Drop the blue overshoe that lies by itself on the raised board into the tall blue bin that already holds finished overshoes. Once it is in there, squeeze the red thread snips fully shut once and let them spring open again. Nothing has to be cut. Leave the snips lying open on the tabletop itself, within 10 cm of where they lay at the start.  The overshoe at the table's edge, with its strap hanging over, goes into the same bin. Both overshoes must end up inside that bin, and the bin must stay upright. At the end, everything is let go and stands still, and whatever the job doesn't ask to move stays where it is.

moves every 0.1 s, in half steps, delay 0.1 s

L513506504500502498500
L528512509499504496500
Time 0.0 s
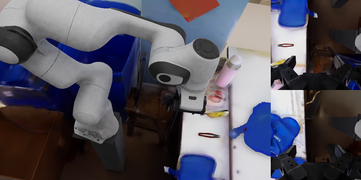C558 R520678218498600501401498517085e405593236 L544677339500600499401500514085e427592359

L565526522497512492500
L597544534497518492500
L632564551496524490492
L658580560496528490492
L677586563496530490489
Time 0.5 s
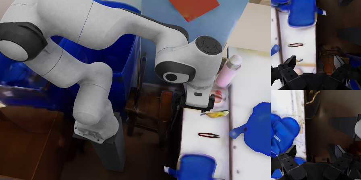C558 R520678218498600501401498517085e405593236 L556680343509599495403510521080e436589359

L683588564496530490500
L686588558496530490493
L689586551494532489500
L689586547494532487493
L689584547496532487500
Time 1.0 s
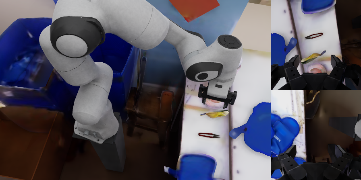C558 R520678218498600501401498517085e405593236 L587694355517598489410520538069e468585357

L689584549496530487493
L691584551495530485500
L685582552495530485493
L678580555497528484500
L656572547496524487495
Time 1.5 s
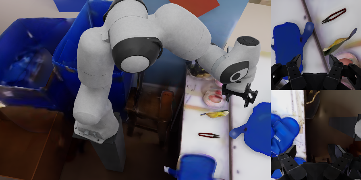C558 R520678218498600501401498517085e405593236 L618706364524595481421531553060e499594354

L636562534494522489500
L601546519493518493500
L575534512493514495500
L547520502493510497500
L528510495494506499500
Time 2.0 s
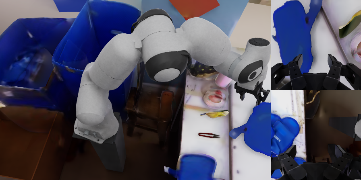C558 R520678218498600501401498517085e405593236 L637715372528593478429536561057e517606356

L515506491494506499500
L509506492494504499500
L505506493494504501500
L503508495
L504508497
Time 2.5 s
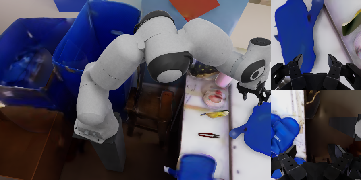C558 R520678218498600501401498517085e405593236 L639715371528593477430537561057e519608357

L506508499
L506506499
L504504497
hold
hold
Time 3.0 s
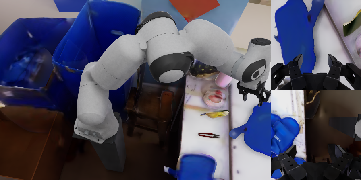C558 R520678218498600501401498517085e405593236 L640717371528593475431537562057e520609357

L498496500
L496496501
L496498501
L496498501
L496498501
L496498501
L496498501
L496498501
L496498501
L496498501
L496498501
L496498501
L496498501
L501512496
L505528491
L515556481
L526584471502498500500
L535598470
L544602472
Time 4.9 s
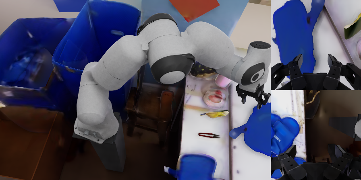C558 R520678218498600501401498517085e405593236 L640722369526593474430537561057e522611357

L545586480503498495500
L546568486503498493500
L539542493503498493500
L534522496503500493500
L528512499503500493500
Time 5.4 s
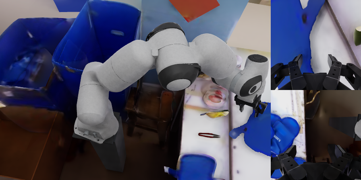C558 R520678218498600501401498517085e405593236 L642734365526593475429536561057e528618357

L526508498503500493500
L524508498503500493460
L522510498503500495460
L520512499501500496460
L514512498502500498460
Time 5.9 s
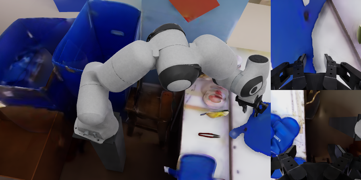C558 R520678218498600501401498517085e405593236 L644734365527593475430537561033e529619356

L510508498500500498474
L502508502500500500486
L498508502500500500490
L496508501500500500490
L496506501500500500490
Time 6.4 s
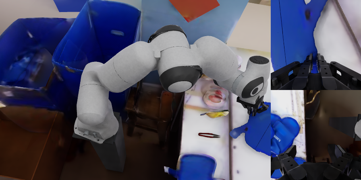C558 R520678218498600501401498517085e405593236 L646735365529593475430538561010e529620356

L496506501
L496506501
L496506501
L496506501
L496506501
L496506501
L496506501
L496506501
L496506501
L496506501
L496506501
L496506501
L494490503
L493474505
L481432509500498502490
L472390513
L439342512501486508490
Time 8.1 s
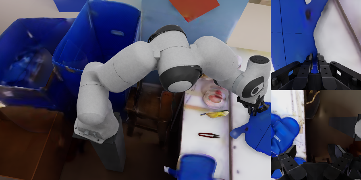C558 R520678218498600501401498517085e405593236 L647733365530592475431539561010e528618356

L402310508502476514490
L353306494506460521490
L314318479507448527490
L281348466505436532490
L262374457505430532490
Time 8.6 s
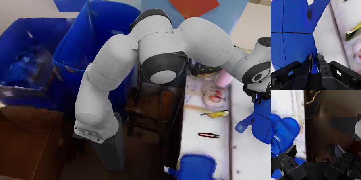C558 R520678218498600501401498517085e405593236 L636705367528595485418531548010e512602354

L264396459503430532490
L273408463503432530490
L301422473502440524490
L329434482503448520490
L367452492505460515490
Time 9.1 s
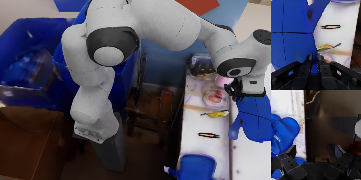C558 R520678218498600501401498517085e405593236 L604686359515599497402515512010e483587354

L394466496504470513490
L425480501506480509490
L446490503505488505490
L457494507505492505490
L461494509505492505490
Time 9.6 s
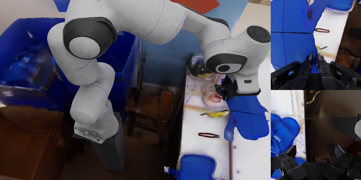C558 R520678218498600501401498517085e405593236 L593682357510599499401510499010e472585357

L461492509505494503490
L463492508505494503490
L466492506503494504490
L474490502
L484492501
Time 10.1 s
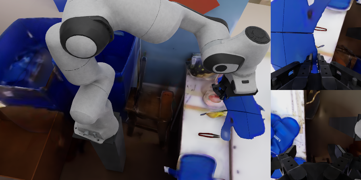C558 R520678218498600501401498517085e405593236 L590681358508600501400509496010e470585358

L494496499
hold
L504504499
L506506499
L508504501
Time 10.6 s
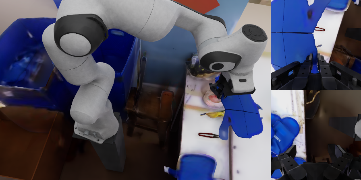C558 R520678218498600501401498517085e405593236 L587680358508600500400508496010e467585358

L508504501
L508504501
L508504501
L508504501
L509502503
L509500503
L509498503
L506498501
L504498501
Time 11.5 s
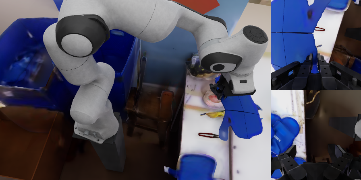C558 R520678218498600501401498517085e405593236 L588681358508600501400508496010e468585358

hold
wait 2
L485496509500498500490
L473492519498494502490
L434484542497486507490
L397474562496480513490
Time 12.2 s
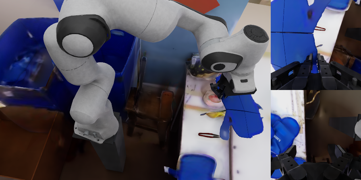C558 R520678218498600501401498517085e405593236 L588681358508600501400508495010e468585358

L352460586495472517490
L320450599495466519490
L299446605493460517490
L290450602491456516490
L289458597490452514490
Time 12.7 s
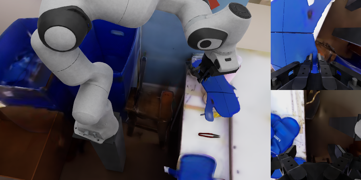C558 R520678218498600501401498517085e405593236 L569675374495600500403496476010e455585362

L290468592490450514490
L294478588490444512490
L297484583491440510490
L298492579491436508490
L300496576491432506490
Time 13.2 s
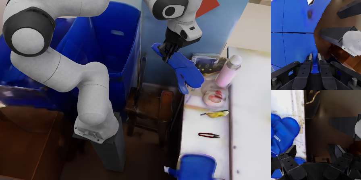C558 R520678218498600501401498517085e405593236 L534668396486599491418483445010e430591360

L301500572492428503490
L303504568494424503490
L304506564496422503490
L306506561498422502490
L307508557502420502490
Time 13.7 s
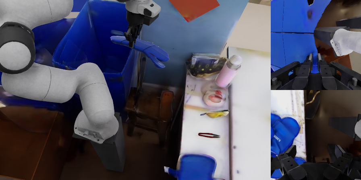C558 R520678218498600501401498517085e405593236 L497667415488597481454477414010e416599348

L311506556505420503490
L312504554509418503490
L313502556511416502490
L315502560512416502490
L318504565514418502490
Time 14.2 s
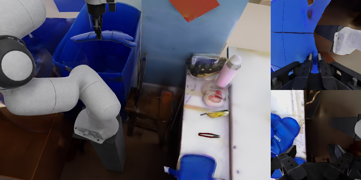C558 R520678218498600501401498517085e405593236 L456668431497598480512481403010e415602333

L319506571515422504490
L320510575513424506490
L319512581512428508490
L317516584510432510490
L314516586510438512490
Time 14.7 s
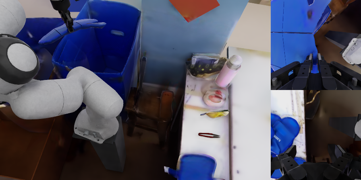C558 R520678218498600501401498517085e405593236 L420670444505600492559490420010e418602330

L312518589509442515490
L314518590509448515490
L319518594508452513490
L326522596508456511490
L330524598510458510490
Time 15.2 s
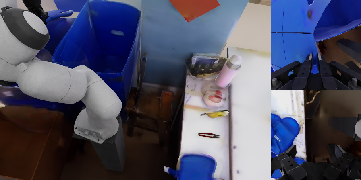C558 R520678218498600501401498517085e405593236 L386674458501600501583500444010e421596343

L337542594510462510490
L347560591511464506490
L364602582511468504490
L379642577512474498490
L410686570513482494490
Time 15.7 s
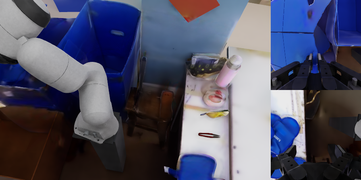C558 R520678218498600501401498517085e405593236 L350681475486599506594515470010e414601365

L431714562512486490490
L460720551510492488490
L476712541507496491490
L491680532505498493490
L498652527503500495490
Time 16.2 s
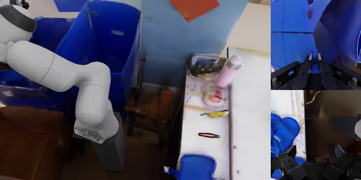C558 R520678218498600501401498517085e405593236 L338712482486598510596516479010e399618373

L501610520
L503582516
L506552511501500496532
L508536509501500496532
L509528507501500496532
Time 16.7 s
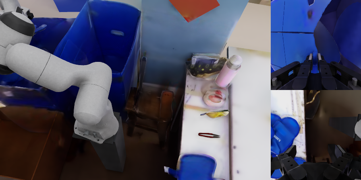C558 R520678218498600501401498517085e405593236 L336730485487598511597515479015e394628378

L513528504501500496521
L517532503501502496510
L519534503
L516532501
L514526502
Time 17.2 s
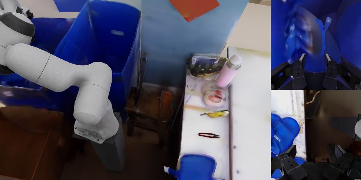C558 R520678218498600501401498517085e405593236 L336731486487598512597515479042e393629378

L508516499
L504504497
L499496496
L499492496
L499492496
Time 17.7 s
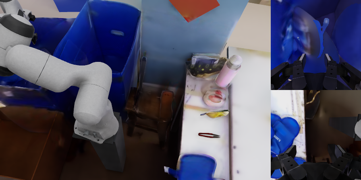C558 R520678218498600501401498517085e405593236 L337735486489599512597514479042e392631378

L499492494
L499492494
L499492494
L501494494
L501496494
L503500495
L503502495
L504502497
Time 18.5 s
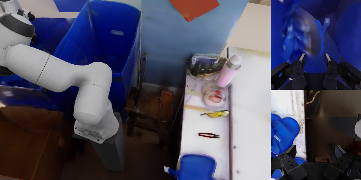C558 R520678218498600501401498517085e405593236 L337734486488598512597515479042e393630378

hold
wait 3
L510486498498502498500
L517474495495504495500
L542444487488510490500
L563416479481516483500
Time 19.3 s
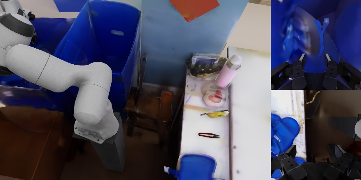C558 R520678218498600501401498517085e405593236 L338732486488599511597514478042e393629377

L596386468476524478500
L619366458474530476500
L641366446472532476500
L654376437472534478500
L667400429476532480500
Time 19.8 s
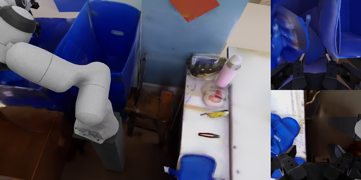C558 R520678218498600501401498517085e405593236 L357711481501600497594498466042e399618374

L674418424479530481500
L679444419484526487500
L682460414486522490500
L682478412489520494500
L682490412491516497500
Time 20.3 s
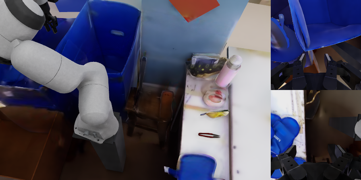C558 R520678218498600501401498517085e405593236 L386698471508599485588486454042e411604367

L679498417494514501500
L675502422496512503500
L674500428499512504500
L677496433502512502500
L680488439508514499500
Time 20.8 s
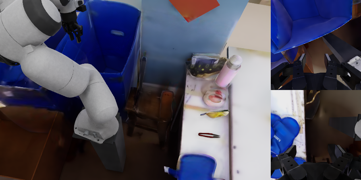C558 R520678218498600501401498517085e405593236 L425698451503597475583484446042e427592355

L683480443511516496500
L687470444515516493500
L689462442517518493500
L689460440519520491500
L690460435519522491500
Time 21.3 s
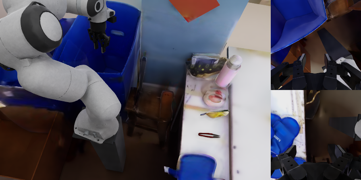C558 R520678218498600501401498517085e405593236 L458699437493597475577489438042e429591347

L692464433516522489500
L697468432516524487500
L699474432516526485500
L699478430516528485500
L701484427515528483500
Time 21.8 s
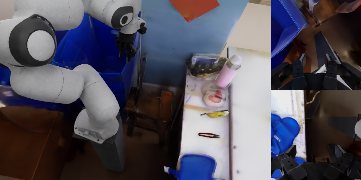C558 R520678218498600501401498517085e405593236 L491699422489598483567494426042e428592345

L700486425515528481500
L698494426513530482500
L698500426511532484500
L695508420510532486500
L697514416510534488500
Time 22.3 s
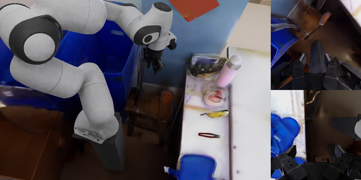C558 R520678218498600501401498517085e405593236 L523701405494600493552497415042e434590352

L694518410508534488500
L693520404509536490500
L687526397507536491500
L682530390505538491500
L677536383501538492500
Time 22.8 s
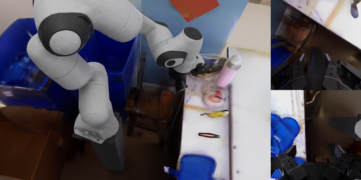C558 R520678218498600501401498517085e405593236 L547709388496600499535500406042e453585358

L672540376501538492500
L667544370499540492500
L664548365499542492500
L656546368496542490500
L653542371496542490500
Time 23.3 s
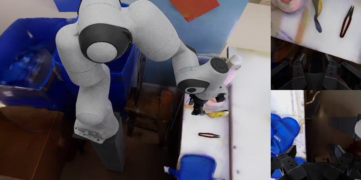C558 R520678218498600501401498517085e405593236 L570723363495600502511502401042e481587355

L639532387494538491500
L629520401494532491500
L611506424494526491500
L596492441494520489500
L578480458494516489500
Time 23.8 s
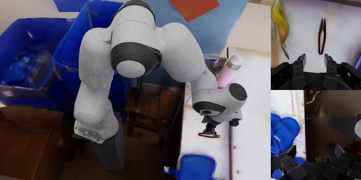C558 R520678218498600501401498517085e405593236 L584734346494600502494502400042e500594350

L564470469494512489500
L556464474494510489500
L553462475494508489500
L553462475494508489500
L553462475494508489500
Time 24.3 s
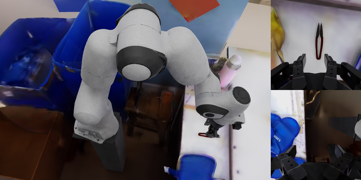C558 R520678218498600501401498517085e405593236 L587735344494600502491502400042e503596349

L545466478494506489500
L528476485497504492500
L511488492
hold
L494500503
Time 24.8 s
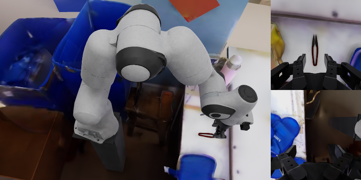C558 R520678218498600501401498517085e405593236 L594731341499600500488500401042e503596348

L495500505
L495500505
L495500505
L495500505
L494500503
L494500501
L496498501
L498496500
